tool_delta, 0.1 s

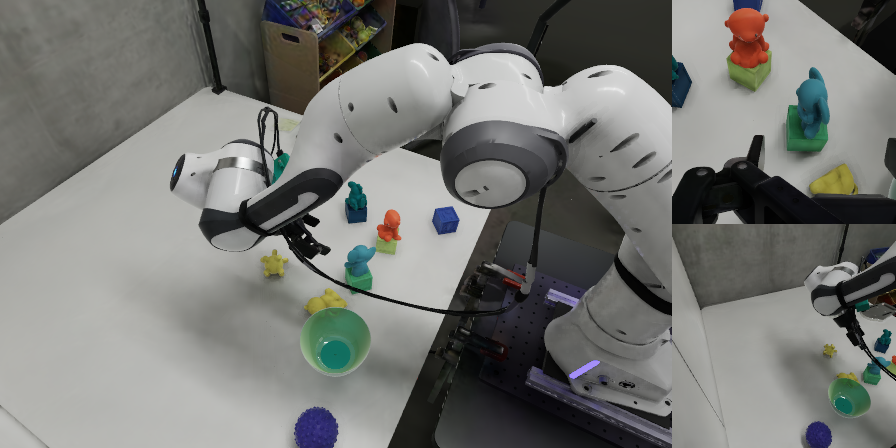R -29 695 577, 70 70 16, 29 -6 -96, 87. Camera 892, 0 75 66, 100 0 0

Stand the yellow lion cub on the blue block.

R467514478497498507501
